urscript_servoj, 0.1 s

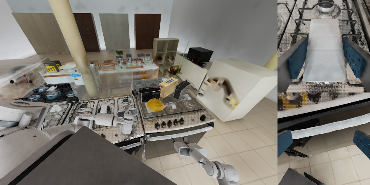R joints -83 93 69 -88 9 49 -5, 511 -77 34, 63 37 -68, 43 -90 -9, 94. L joints 46 74 -12 -83 2 97 -107, 531 421 94, 58 51 -64, 66 -75 0, 46. Torso joints 368. Base. Head 28 38. Camera 49 25 770, 70 38 -60, 48 -88 0
servoj([-1.4410, 1.6213, 1.1989, -1.5301, 0.1518, 0.8600, -0.0868]) # right
rq_move(0) # right
servoj([0.8094, 1.2932, -0.2051, -1.4425, 0.0277, 1.6949, -1.8633]) # left
rq_move(131) # left
set_torso([0.368])
set_base([0.000, 0.000, 0.0000])
set_head([0.4869, 0.6602])

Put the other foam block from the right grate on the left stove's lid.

servoj([-1.3560, 1.7020, 1.0428, -1.4873, 0.0751, 0.8880, -0.0417]) # right
rq_move(255) # left
set_base([0.000, 0.000, 0.0002])
